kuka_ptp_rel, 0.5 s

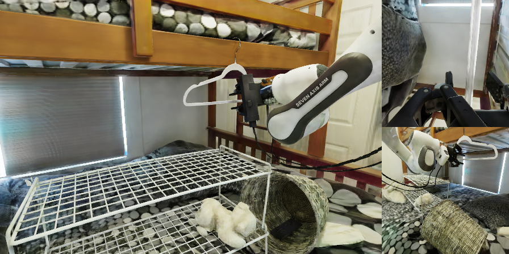R joints 20 1 -27 -132 -13 210 99, 707 -37 513, 97 0 -25, 25 0 97, 48. Camera 82 521 593, 84 -50 -21, -51 -86 -1

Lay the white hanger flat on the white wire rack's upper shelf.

PTP_REL {A1 -0.10, A2 0.20, A3 0.02, A4 0.23, A5 0.01, A6 0.06, A7 0.05}
GRIP(5.0)
